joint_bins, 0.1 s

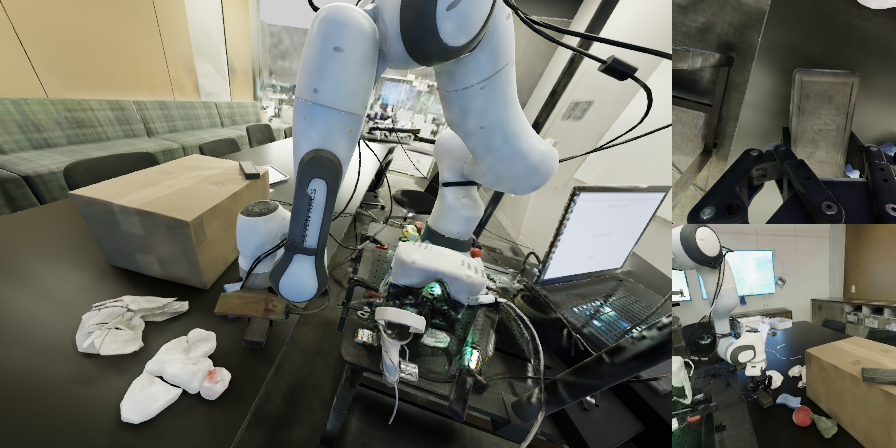R joints 37 44 -2 -130 16 176 93, 409 271 46, 1 3 -100, 96 29 2, 52. Camera 193 565 595, 17 -83 -53, -95 -29 15

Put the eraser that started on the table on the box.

127 117 124 126 125 119 127 35
